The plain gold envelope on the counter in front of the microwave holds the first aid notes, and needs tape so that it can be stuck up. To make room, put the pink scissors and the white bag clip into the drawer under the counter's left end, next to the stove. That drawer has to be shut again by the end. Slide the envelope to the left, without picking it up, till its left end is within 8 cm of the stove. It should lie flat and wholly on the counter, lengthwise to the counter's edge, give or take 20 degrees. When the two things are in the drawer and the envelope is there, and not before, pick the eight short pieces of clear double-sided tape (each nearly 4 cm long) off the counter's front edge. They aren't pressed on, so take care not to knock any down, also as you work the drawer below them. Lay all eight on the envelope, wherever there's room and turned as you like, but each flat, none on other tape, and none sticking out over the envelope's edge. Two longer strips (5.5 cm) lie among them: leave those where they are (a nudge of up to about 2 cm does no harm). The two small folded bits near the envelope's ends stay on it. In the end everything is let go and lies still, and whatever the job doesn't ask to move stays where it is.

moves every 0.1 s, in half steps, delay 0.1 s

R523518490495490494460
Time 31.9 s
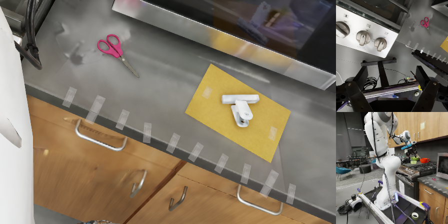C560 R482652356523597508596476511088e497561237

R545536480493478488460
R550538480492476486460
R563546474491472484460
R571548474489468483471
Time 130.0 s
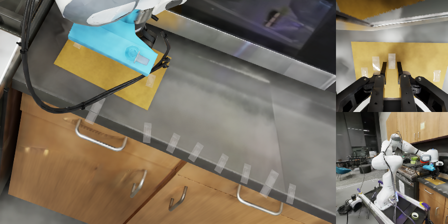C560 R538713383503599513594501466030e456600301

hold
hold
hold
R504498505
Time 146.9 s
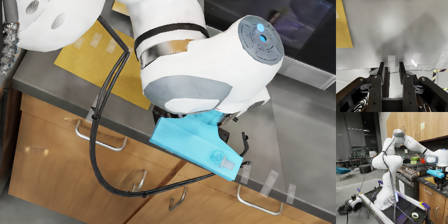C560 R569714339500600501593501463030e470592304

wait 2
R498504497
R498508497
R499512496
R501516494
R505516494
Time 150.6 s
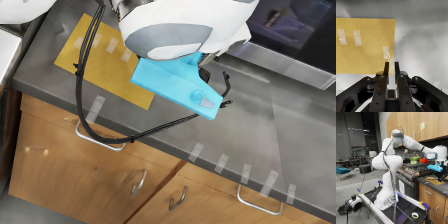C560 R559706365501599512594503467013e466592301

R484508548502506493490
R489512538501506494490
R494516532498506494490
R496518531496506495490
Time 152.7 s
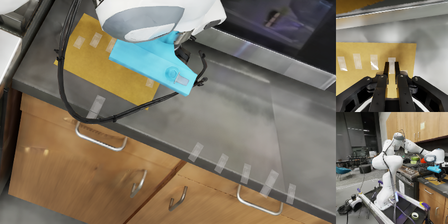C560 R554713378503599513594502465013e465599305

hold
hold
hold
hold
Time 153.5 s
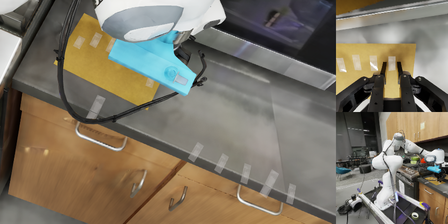C560 R554714378504599513594501465030e464600306

hold
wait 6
R511474482
R521452464
R534452439497504502500
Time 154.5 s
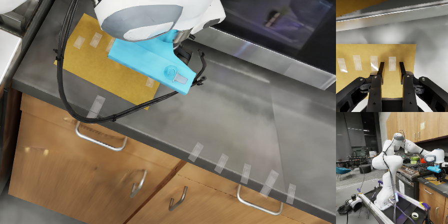C560 R556711377505599513593500464030e464599305

R535462418492506506500
R531478409490506510500
R532490403490506513500
R532496403490504513500
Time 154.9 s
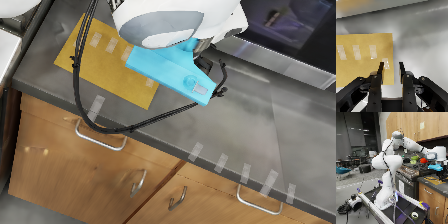C560 R563707367507599510591498459030e465596304

R533498407491504512500
R535498408491502512500
R538496408491502512500
R536496412491502512500
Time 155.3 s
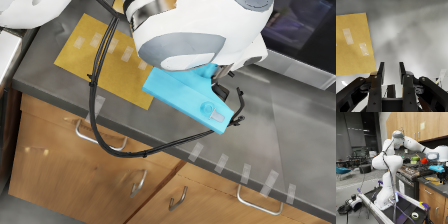C560 R569707355505600505589497455030e467595304

R536500415494502512500
R533504422494500512500
R527506429496500511500
R519510443497498510500
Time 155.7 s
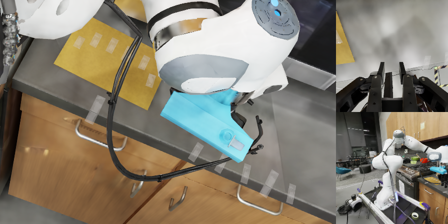C560 R576708344504600501588497452030e471594305

R512514456500496510500
R506516465500494510500
R505516474502494509500
R502512483503494508500
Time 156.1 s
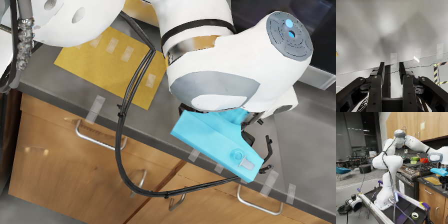C560 R579709337503600499587497451030e473594307

R498514491503494508500
R496516498505494506500
R496518501505496506500
R497518502504496505500
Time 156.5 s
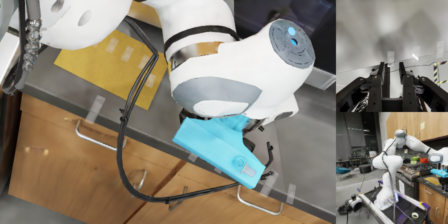C560 R580711335501600498587498451030e475595307

R501518502505496504500
R502514503505496504500
R504512502505496504500
R505508504504496502500
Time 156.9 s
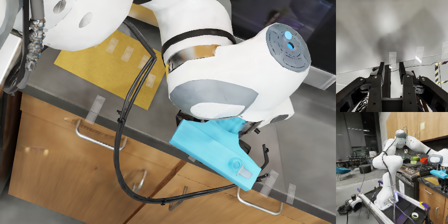C560 R579713335500600498587499451030e475595308

R505506504506496501500
R506504505506496501500
R505504504506496501500
R505502504504496502500
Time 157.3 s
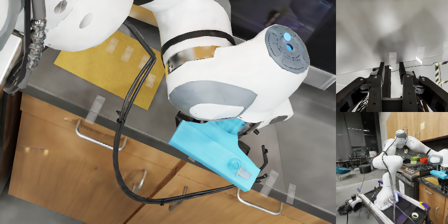C560 R579714335500600498587499451030e476595308

R504502502504496502500
R504502502504496502500
R504502502
hold
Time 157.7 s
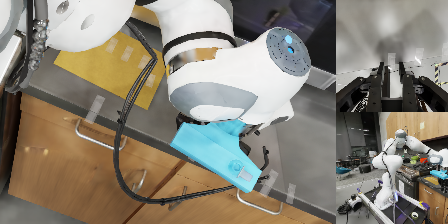C560 R579714335500600499588499452030e476595308

hold
R498498504
R498498504
hold
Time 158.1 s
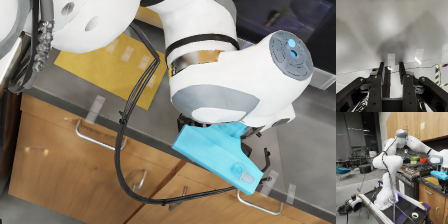C560 R580714335500600500588500453030e477595308

hold
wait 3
R502504499
R502510499
R502516499
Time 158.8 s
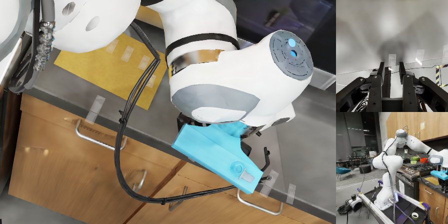C560 R579714335499600500588501453030e477594308

R502518499
R504518499
R503516498
R502514499500500500469
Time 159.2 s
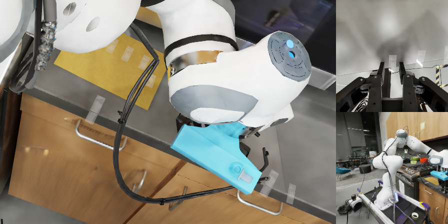C560 R579715336499600500588501453030e477594308

R500514497500500500469
R502514496499500498473
R500508493497500500483e496508505
R500508490497500500487
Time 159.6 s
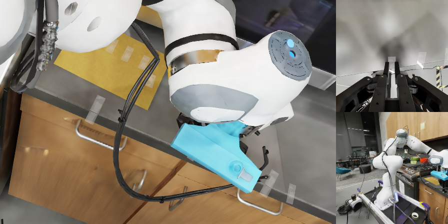C560 R579715336499600501588501453013e477594308

R500508490497500500487
R500508490497500500487
R500508490
R500500500500500500490
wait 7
R491476522
R483452541
R461446557
R437446563498498501490
R424456558
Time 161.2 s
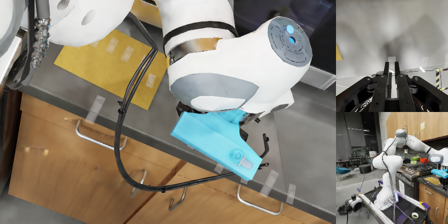C560 R576710344500600503589502455013e474594306

R415470550494498502490
R411478545494498502490
R411482542494498502490
R435484527
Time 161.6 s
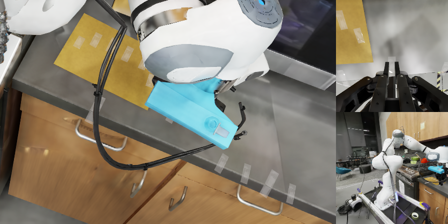C560 R564708353499600503591502459013e467593302

R437484526494500499490
R433484528
R423484534494500499490
R439484526494500499490
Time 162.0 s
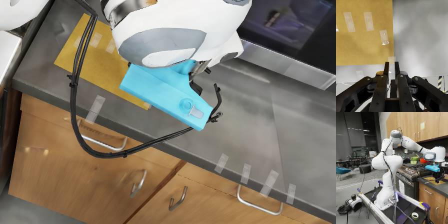C560 R555708357499600503592502461013e463593299

R436486528494500499490
R435486530494500499490
R427486536492500499490
R441486528492502499490
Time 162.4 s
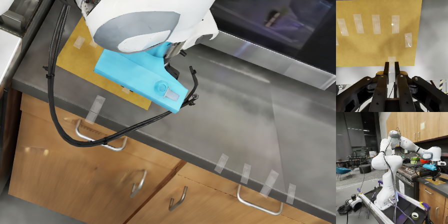C560 R544708364498600504593503463013e458593296

R439492529493500498490
R441496528492500496490
R439500529492500496490
R451500522492502496490
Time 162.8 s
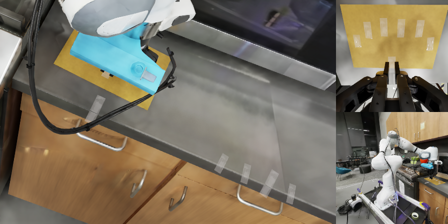C560 R535707368498600503594503465013e455594293

R461504517492502496490
R468508514493504498490
R472508513493504498490
R474508512493506498490
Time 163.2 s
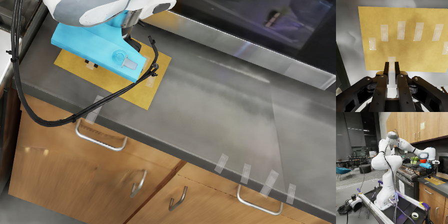C560 R529709372498600503594502467013e453595293

R482506509495506496490
R488508504495506496490
R494512502496506498490
R496512501496506498490
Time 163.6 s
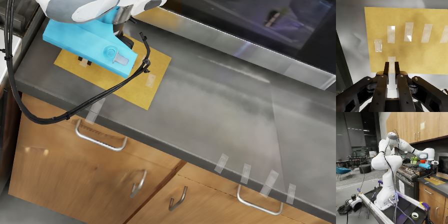C560 R527710373499600502594502467013e452596293

R498514501496506498490
R501514502496506498490
R502512503498506497490
R502508506498506497490
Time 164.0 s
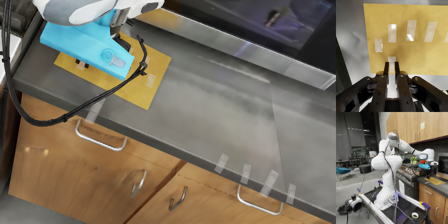C560 R526713373498600501594502466013e452597293

R502504506
R502502506
R502502506
R502500506
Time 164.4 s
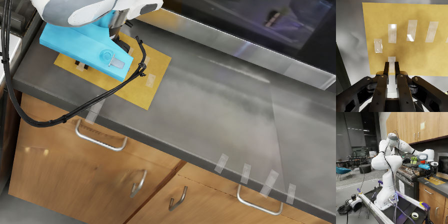C560 R526713373499600501594502466013e452598294

R504500505
hold
hold
hold
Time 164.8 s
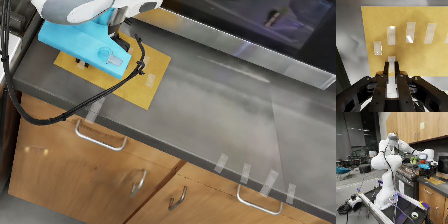C560 R526713374500600501593500464013e451598294

hold
hold
R498500497
R498500497
R498500497
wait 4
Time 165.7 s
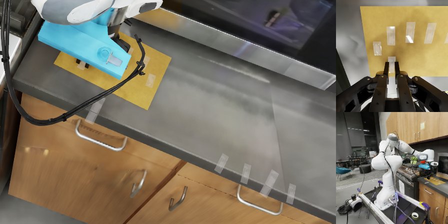C560 R526713374500600500593500464013e451599294

R499498498500498500517
R499498498500498500517
R500498500501498502517
R500498500501500502509
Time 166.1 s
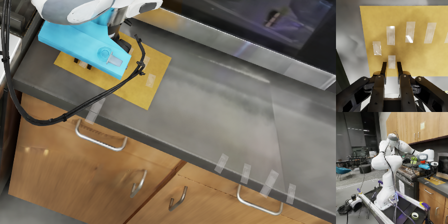C560 R526713373500600500593500464026e451599294

hold
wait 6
R516474488
R536450475
R559450458
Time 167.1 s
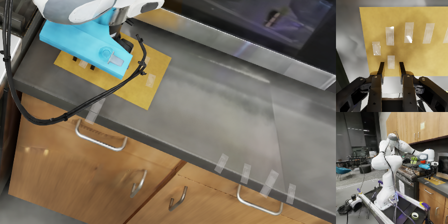C560 R528712373500600500593500464030e452598294

R569464445500502503500
R573482437
R552494450
R554498452
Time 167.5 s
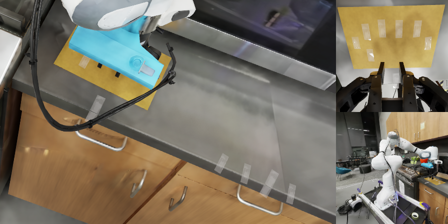C560 R540707366499600501592501462030e455595295

R559498452499500498500
R570498447499502498500
R556496458
R560496457
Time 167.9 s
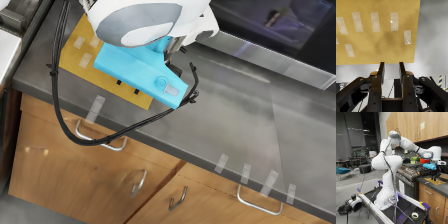C560 R549707359499600500592501460030e459594297

R564496456
R575496450500502497500
R561496461
R564496459
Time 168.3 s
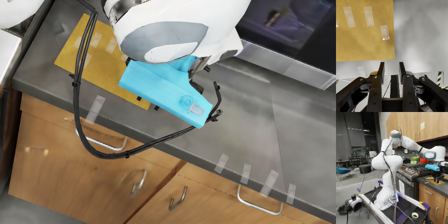C560 R558707353498600499591501459030e464593300

R569494458
R578496451500500497500
R564496462
R565496460502502496500
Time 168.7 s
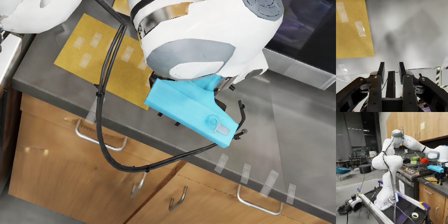C560 R567707348498600499591502458030e468593303

R567498459
R576498455500502497500
R561500464
R565504463
